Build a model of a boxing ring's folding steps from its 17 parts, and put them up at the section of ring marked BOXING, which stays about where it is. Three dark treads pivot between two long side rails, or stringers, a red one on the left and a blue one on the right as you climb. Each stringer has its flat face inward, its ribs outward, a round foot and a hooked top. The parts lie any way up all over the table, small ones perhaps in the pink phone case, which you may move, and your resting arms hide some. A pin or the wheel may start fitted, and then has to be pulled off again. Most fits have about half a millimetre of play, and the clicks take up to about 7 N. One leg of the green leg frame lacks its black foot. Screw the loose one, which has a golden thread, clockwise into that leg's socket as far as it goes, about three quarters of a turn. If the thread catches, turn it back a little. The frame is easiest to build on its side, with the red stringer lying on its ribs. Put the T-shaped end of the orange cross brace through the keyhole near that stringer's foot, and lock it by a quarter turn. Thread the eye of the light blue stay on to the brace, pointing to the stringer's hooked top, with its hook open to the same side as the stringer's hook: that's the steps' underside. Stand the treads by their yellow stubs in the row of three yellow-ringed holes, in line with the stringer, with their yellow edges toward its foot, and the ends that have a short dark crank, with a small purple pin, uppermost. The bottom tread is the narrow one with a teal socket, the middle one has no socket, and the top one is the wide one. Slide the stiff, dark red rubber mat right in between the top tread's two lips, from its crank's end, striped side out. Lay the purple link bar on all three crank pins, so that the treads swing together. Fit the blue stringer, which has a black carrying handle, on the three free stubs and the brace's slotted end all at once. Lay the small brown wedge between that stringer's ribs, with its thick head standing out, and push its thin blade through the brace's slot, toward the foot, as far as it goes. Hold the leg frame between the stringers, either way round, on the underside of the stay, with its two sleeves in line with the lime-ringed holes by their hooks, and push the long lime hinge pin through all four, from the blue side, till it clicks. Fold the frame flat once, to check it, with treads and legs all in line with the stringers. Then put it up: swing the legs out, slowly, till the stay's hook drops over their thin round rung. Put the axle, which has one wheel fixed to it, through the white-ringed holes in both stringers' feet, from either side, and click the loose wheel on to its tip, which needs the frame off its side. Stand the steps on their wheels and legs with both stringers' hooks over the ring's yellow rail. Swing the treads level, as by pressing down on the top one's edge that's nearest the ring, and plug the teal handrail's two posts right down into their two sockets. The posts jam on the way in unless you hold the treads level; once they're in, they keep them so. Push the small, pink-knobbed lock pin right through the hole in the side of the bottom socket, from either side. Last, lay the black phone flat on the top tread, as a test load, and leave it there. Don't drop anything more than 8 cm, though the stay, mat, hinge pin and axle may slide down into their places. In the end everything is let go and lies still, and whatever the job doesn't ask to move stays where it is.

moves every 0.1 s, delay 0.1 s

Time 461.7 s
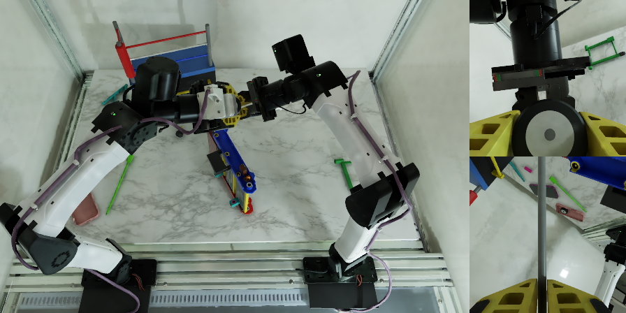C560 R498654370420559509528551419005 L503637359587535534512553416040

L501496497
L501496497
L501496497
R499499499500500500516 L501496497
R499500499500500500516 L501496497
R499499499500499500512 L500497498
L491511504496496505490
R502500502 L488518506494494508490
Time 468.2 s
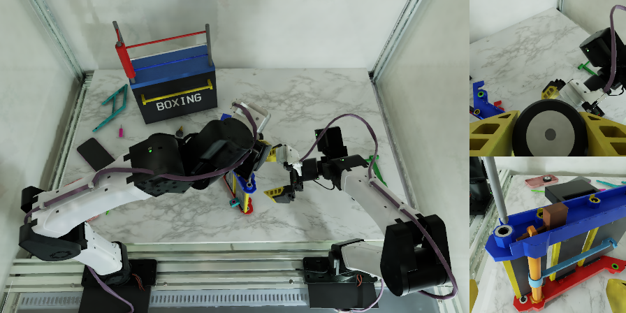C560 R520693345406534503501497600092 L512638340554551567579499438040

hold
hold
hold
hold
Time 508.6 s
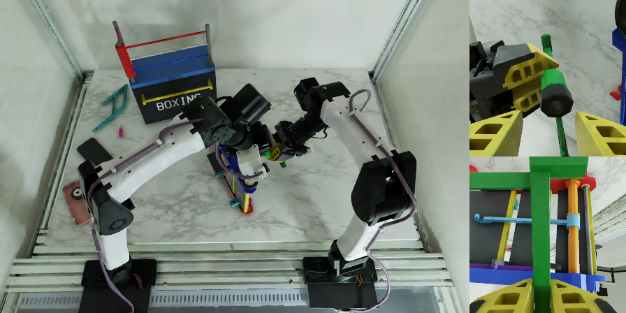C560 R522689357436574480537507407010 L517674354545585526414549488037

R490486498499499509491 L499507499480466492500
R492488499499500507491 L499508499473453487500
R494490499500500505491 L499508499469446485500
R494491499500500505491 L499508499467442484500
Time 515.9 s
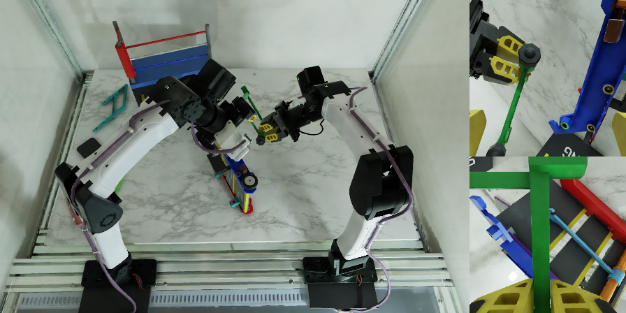C560 R518687376423564501555567450010 L501668361549584522433553447092

R493505527543480508491 L487489512472474469500
R494505525543480507491 L488489513472475468500
R494503526544480506491 L489487516473476468500
R495503525545481505491 L489489517473477467500
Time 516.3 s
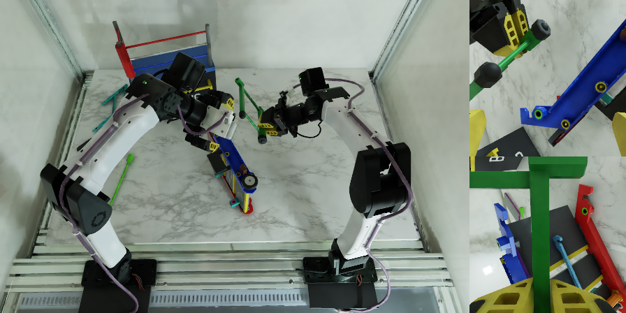C560 R517690383419558510557581486010 L493669368562577517467544417092

R496503523545481504491 L489490519473478467500
R496502522546481503491 L488495522473480467500
R496501521547482503491 L488496525473481466500
R496501520547482502491 L486505529473483466500
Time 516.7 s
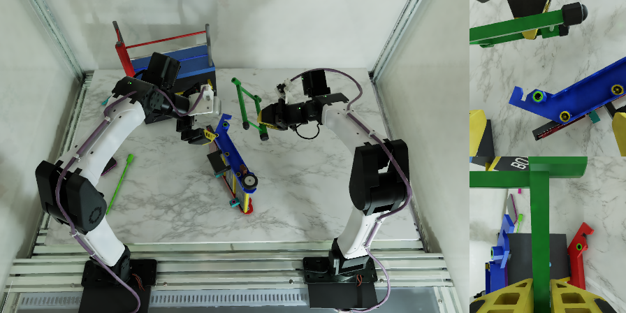C560 R518692390416552519555580525010 L487673377574565517503522402092

R497500518547483501491 L485514532472484466500
R497498518548483500491 L485529535472487468500
R498498515548484500491 L484541536473490469500
R498498514548484499491 L486542531478493473500
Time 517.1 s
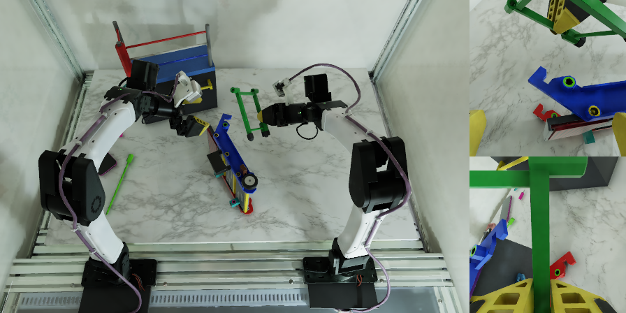C560 R518694396414544526550563560010 L479681389585549519528489405092

R498499512548485498491 L488537525484496476500
R498498511549486497491 L495515513493500482500
R498497509549486497491 L500499504499503487500
R498496507549487496491 L502490497502504490500
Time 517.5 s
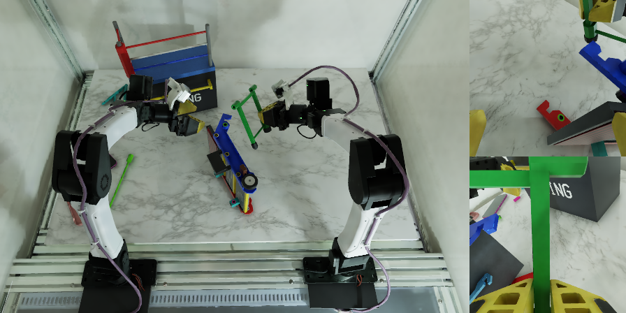C560 R519696399412536531543533584010 L475696398590538520534466412092

R499496506549487495491 L501491495502504492500
R499496504549488495491 L500493494502504494500
R499496503550489494491 L500495493501503494500
R498496501550490494491 L499497493501503496500
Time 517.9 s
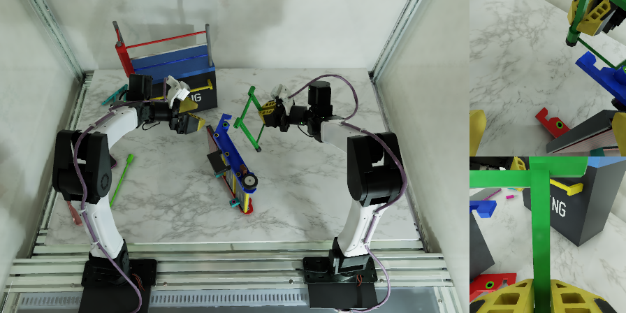C560 R519697402410527535535494594010 L476694398592534519531466411092

R498496499550490494491 L498498495500502497500
R498495498550491493491 L499495498
R498495497549492493491 L499496499
R498494496544494494491 L500498499
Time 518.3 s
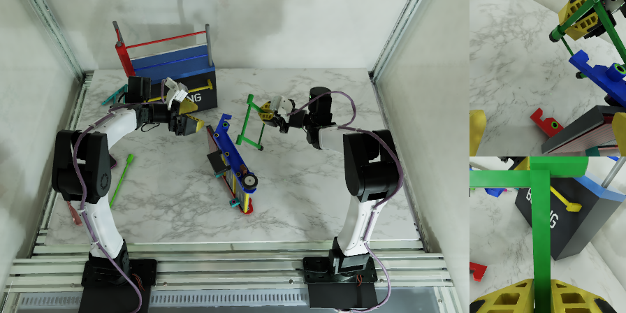C560 R519698403409518537526455586010 L475694397594531517528464411092

R498494495538495495491
R498494494533496495491
R498495493530496495491
R498497493528496496491
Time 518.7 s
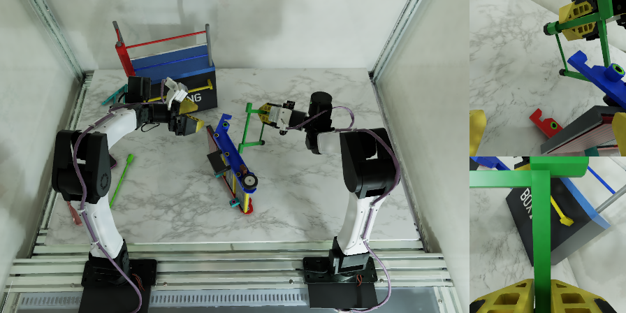C560 R519697403408511538520430568010 L475694397594530517528464411092

R497500492527496496491
R497501492526497496491
R496500491527497496491
R495499491527498496491
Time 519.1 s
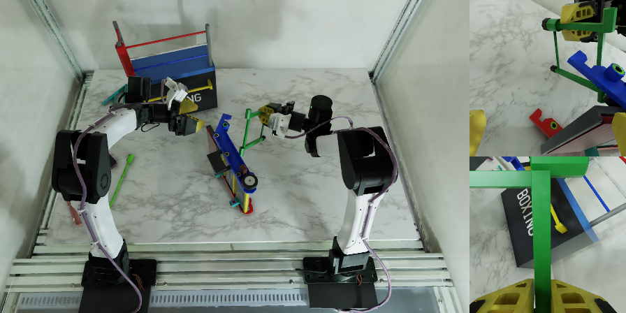C560 R519697403408507538515416552010 L475694397594530517528464411092

R494499491527498496491
R494500490526498496491
R495499491527499496491
R493500490526499496491
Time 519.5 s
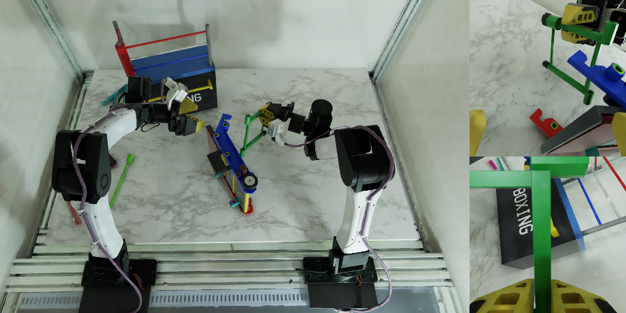C560 R519697403408502538512407534010 L475694397594530517527464411092

R491500490526499497491
R489500489525499497491
R488500489525499497491
R485502491521500498491
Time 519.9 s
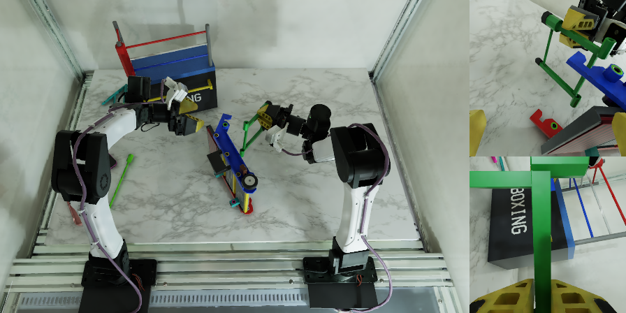C560 R517698402407498537508401515010 L475693397594530517527465411092

R482504494516500499491
R485503496511501500491
R491498498509502500491
R497493501509503501491
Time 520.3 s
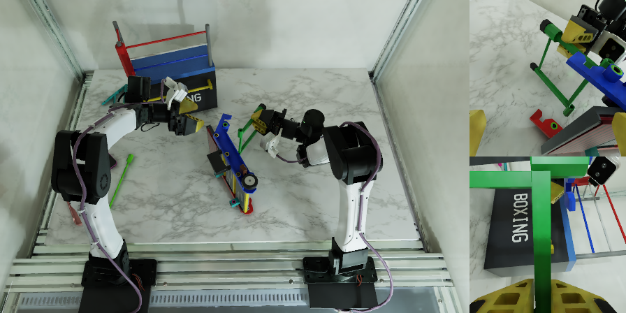C560 R513701400406496533506400506010 L475693397594530517527465411092

R498492501508503501491
R498493501507503501491
R498494501507503501491
R498495501505503500491
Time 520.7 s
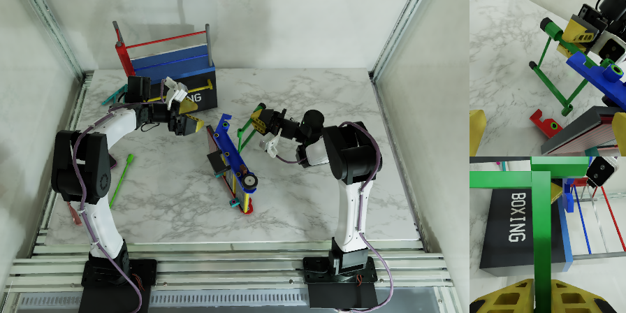C560 R513700400406495534506400502010 L475693396594530517527465411092

R498498500503502500491
hold
hold
R500502498
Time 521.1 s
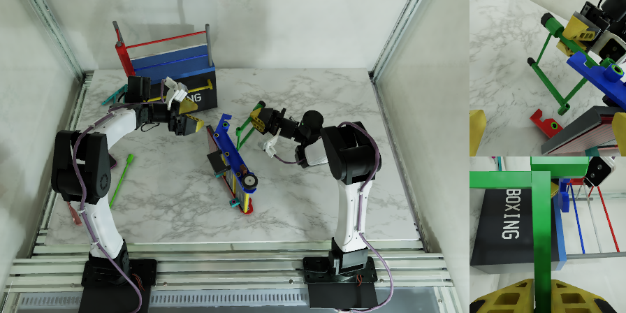C560 R512699401407493536506400498010 L475693397594530517528465411092

R500502498
R500502498
R500501498
hold
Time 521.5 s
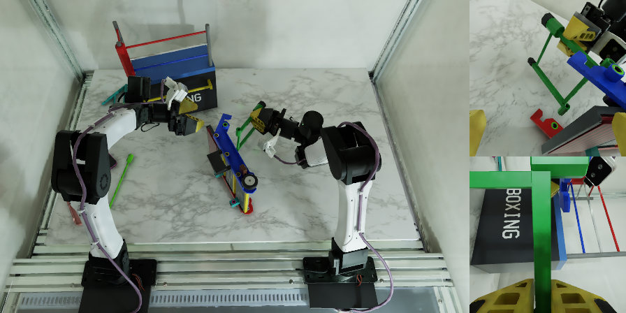C560 R512699401407493536506400498010 L475693397594530517528465411092

hold
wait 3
R497499502500501500491
R494499504499502501491
R490498504
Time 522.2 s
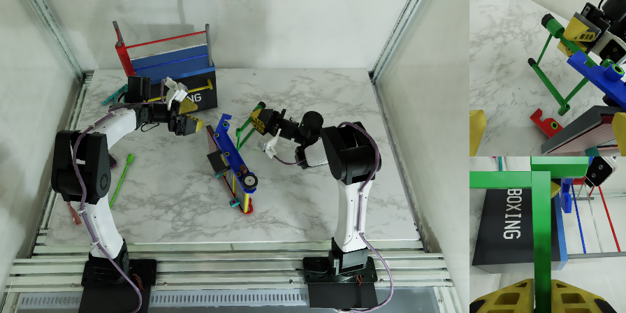C560 R512699400407494536506400498010 L475693397594530517528465411092

R490497504500501501491
R493498505
R494498505
R494498505501500501491
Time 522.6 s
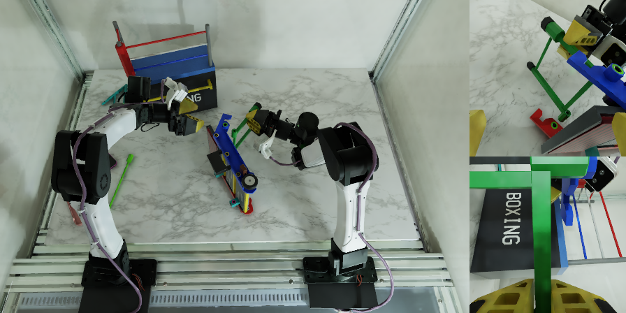C560 R509699399407493536507400498010 L475693397594530517528465411092

R494498505
R496499506
R498500507
R499502508
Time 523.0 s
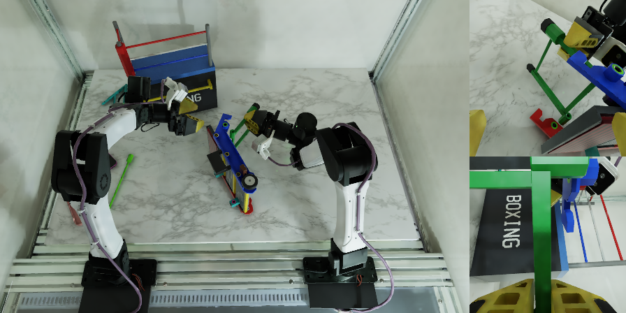C560 R507699399407493535507400499010 L475693397594530517528465411092

R499503508
R499500508
R499500507
R499500507
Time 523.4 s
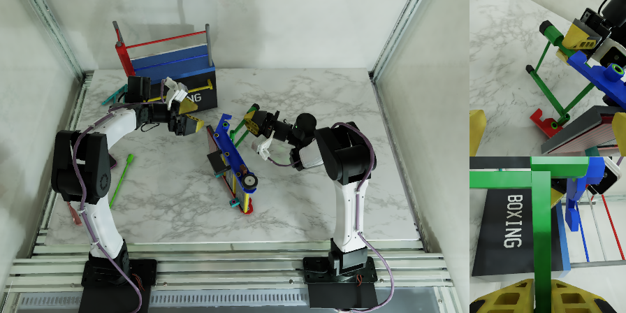C560 R507700399407493535507400499010 L475693397594530517528465411092

R499500507
R499500507
R499500507
R499500506
R500501503
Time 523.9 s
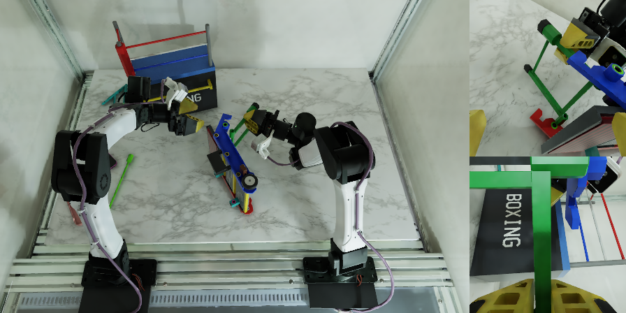C560 R507700400407492535507400498010 L475693397594530517528465411092

R500501502
hold
hold
R499506502497501498491
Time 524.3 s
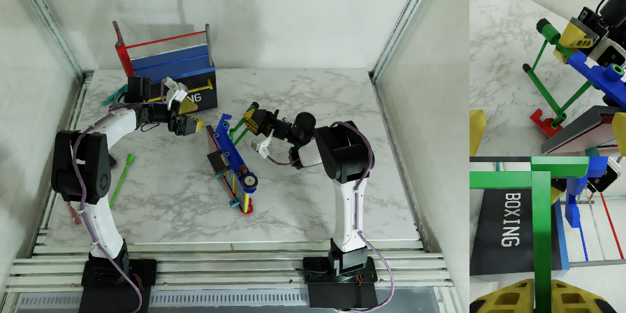C560 R507700401407492535508400497010 L475693397594530517528465411092

R498511503495501496491
R497513503495501494491
R495514502494501493491
R495511501495501493491
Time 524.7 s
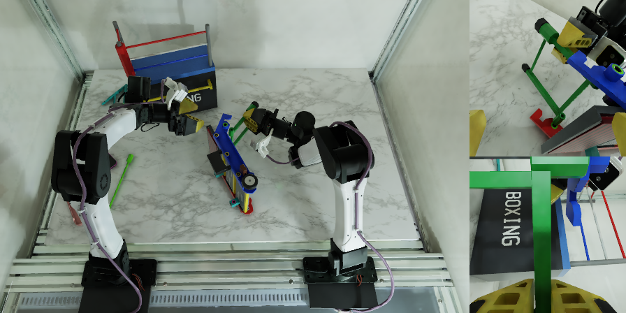C560 R507700401407492536507400498010 L475693397594530517528465411092

R495507501496501493491
R494505500497501494491
R494503500498501494491
R494504500498501495491
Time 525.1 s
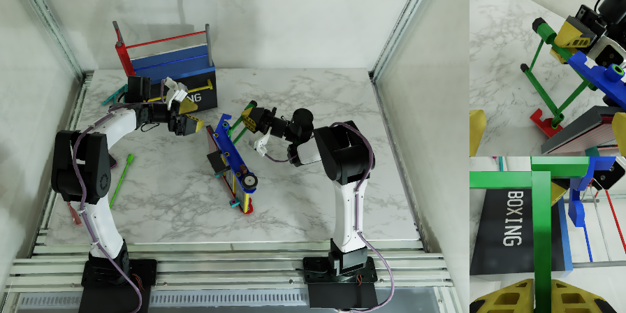C560 R505700402407495536505400499010 L475693397594530517528465411092

R494504500497500495491
R494503499498500496491
R494502498498499496491
R495502497498499497491
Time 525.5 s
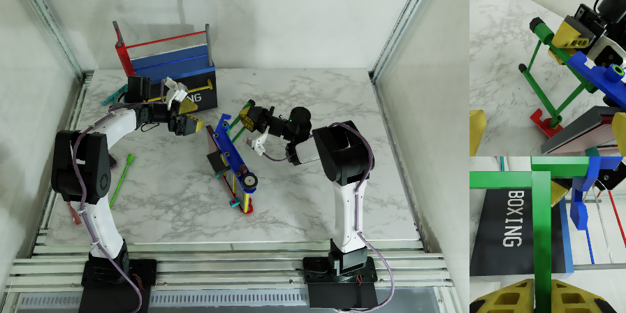C560 R504700403407496536504400499010 L475693397594530517528465411092

R496502497498499497491
R498503497498499497491
R498503497498499497491
R498503496498499497491
R498502497498499497491
R498503496498499497491
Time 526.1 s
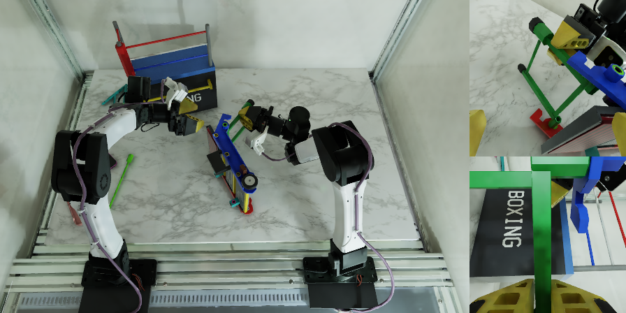C560 R503700403407496536503400498010 L475693397594530517528465411092

R499503497497499498491
R500503497497499498491
R500504497497499499491
R501503497
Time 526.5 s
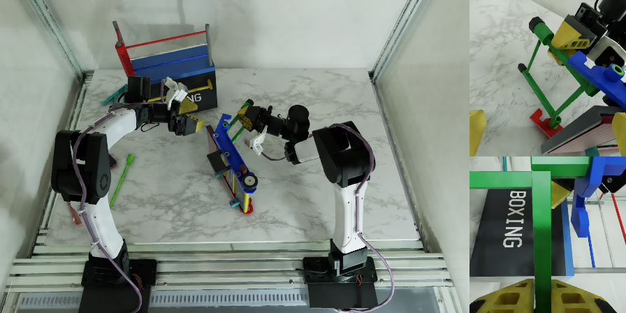C560 R503699403407498537501400498010 L475693397594530517528465411092

R501503497
R501503498
R501503498
R501502498
R501503498
R501503498
R501504498498500499491
R501506497496500498491
R501504496497500499491
R500502497
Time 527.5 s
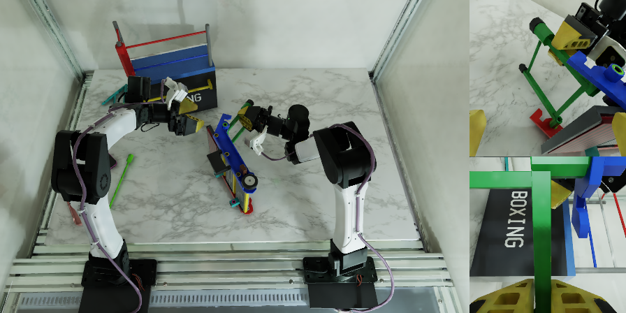C560 R503700402407500537500400500010 L475693397594530517528465411092

R500502497
R500501498
R500501498
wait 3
L480507496494493510495
L461514492488487519495
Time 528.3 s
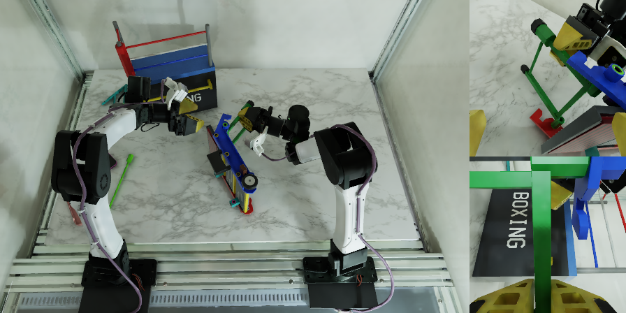C560 R503700402407500537500400501010 L475694396593531517528464411091

L441519488482480529492
L431522485479478534492
L429525483477477537492
L428526482476477538492
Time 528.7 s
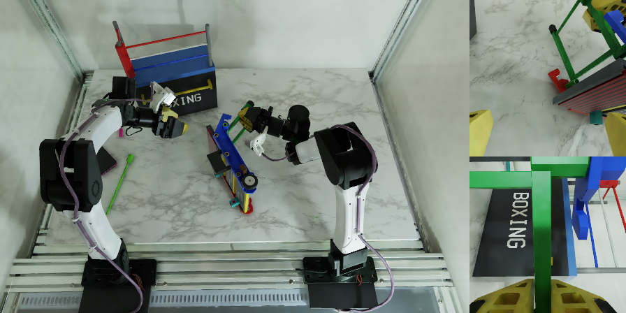C560 R503700402407500537500400501010 L459699393578556526554460426080

L426526480475477539492
L424524480475477539492
L422521479475476539492
L421522479474474540492
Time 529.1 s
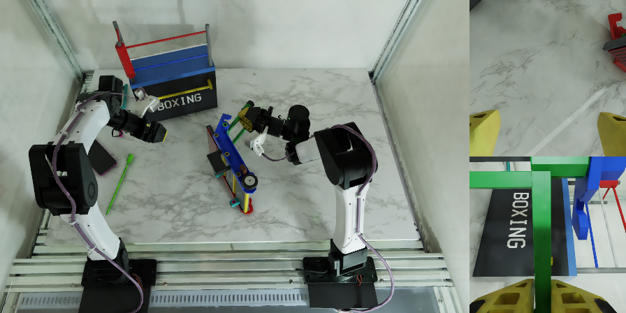C560 R503700402407500537500400501010 L439707389547585524580470448069

L425523479475475537492
L429525479475476535492
L449521483480483525492
L468514489487489516492
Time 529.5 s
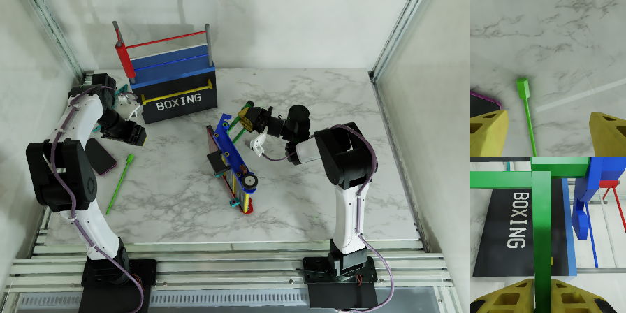C560 R503700402407500537500400501010 L419712384512599512595492471057

L483506494492494509492
L489503498495496506492
L492503500496496504492
L493504501496497504492
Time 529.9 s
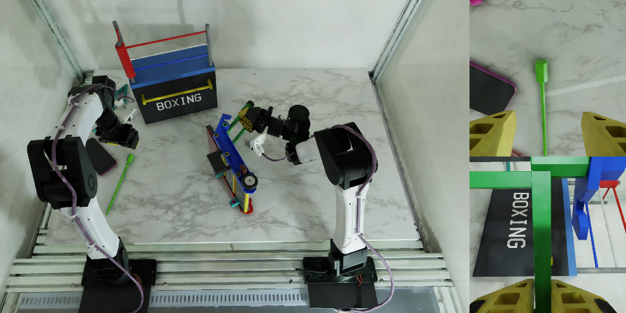C560 R503700402407500537500400501010 L415713382503600506597498476045

L495504500497498503495
L496504499497499502500
L498502498
hold
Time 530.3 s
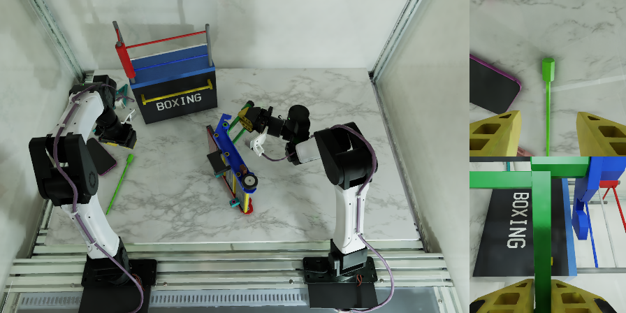C560 R503700402407500537500400501010 L413714382500600503598500478039

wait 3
L500515502
L500529502501499499500
L500531502
L500536502
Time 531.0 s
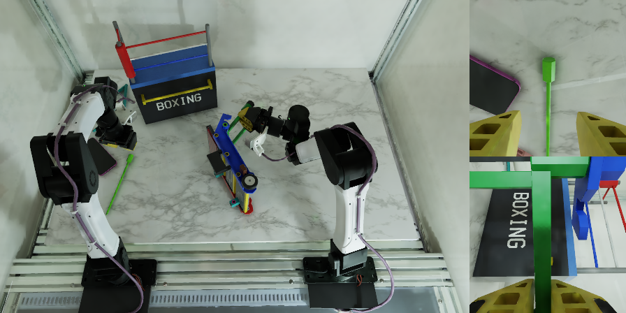C560 R503700402407500537500400501010 L413717381500600501598500479039

L500532505
L500531507503500500500
L500523506503500500500
L500521505503500500500
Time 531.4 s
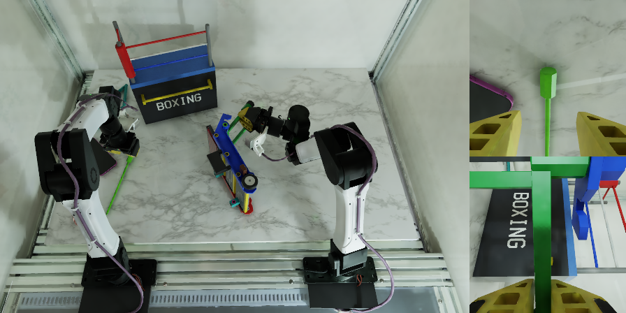C560 R503700402407500537500400501010 L413726381500600500598500479039

L500519504503500500500
L501520502
L501518501
L501517501
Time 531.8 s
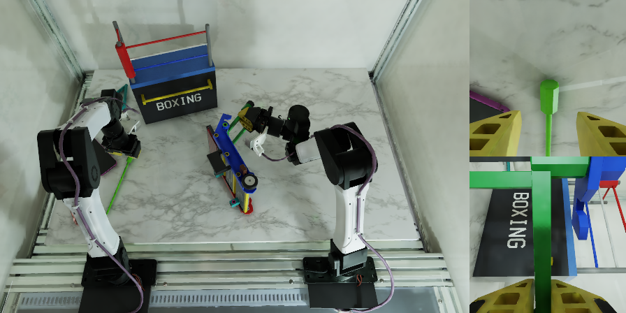C560 R503700402407500537500400501010 L413729382500600501598500479039

L501516501
L501517501
L501518500
L501516500
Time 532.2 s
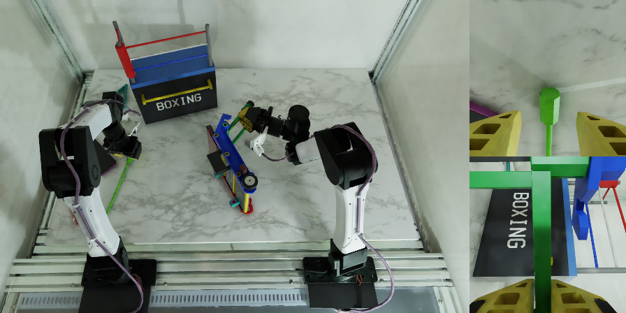C560 R503700402407500537500400501010 L413732382500600502598500479039

L501513499
L501510499
L501508499
L501508498
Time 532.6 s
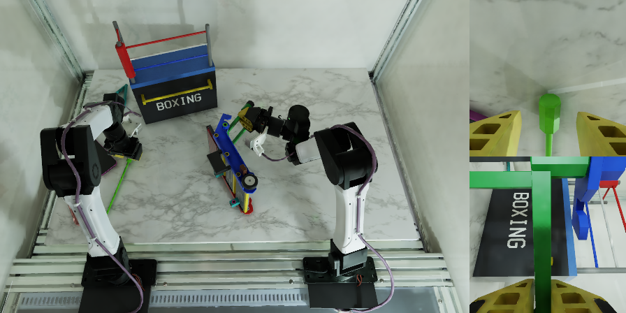C560 R503700402407500537500400501010 L413733382500600502598500479039

L501508498
L501506499
L501503501
L500501502
